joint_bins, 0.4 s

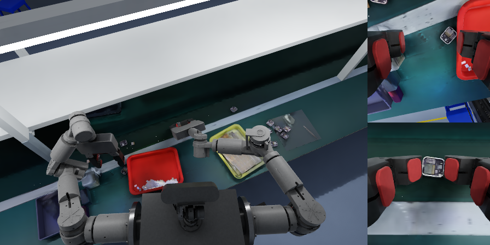R joints -8 108 -14 -56 -131 -57 -108, 670 32 27, 63 23 -75, 34 -94 0, 21. L joints -149 -63 127 -111 -73 133 -66, 377 426 122, -3 0 -100, -3 -100 0, 106. Camera -115 13 1293, 53 -1 -85, -5 -100 -2

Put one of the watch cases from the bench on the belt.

130 128 129 127 130 127 127 152 128 128 128 128 128 128 128 255
